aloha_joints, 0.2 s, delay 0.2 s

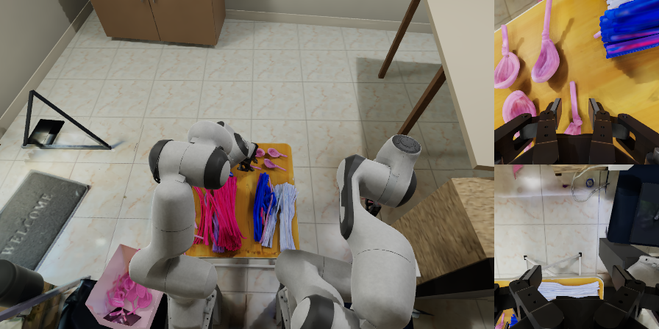R joints -14 -47 -19 -155 -14 108 23, 249 -389 307, -1 2 -100, -100 2 1, 85. L joints -12 32 -6 -119 -49 153 99, 565 -15 30, 5 -43 -90, -88 41 -24, 34. Camera -198 -19 1247, 53 2 -85, 2 -100 -1
[-0.211, 0.559, -0.109, -2.072, -0.852, 2.669, 1.725, 0.40, -0.245, -0.825, -0.334, -2.713, -0.243, 1.890, 0.408, 1.00]

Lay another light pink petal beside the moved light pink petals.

[-0.242, 0.428, -0.066, -2.112, -0.767, 2.589, 1.615, 0.40, -0.245, -0.825, -0.334, -2.713, -0.243, 1.890, 0.408, 1.00]
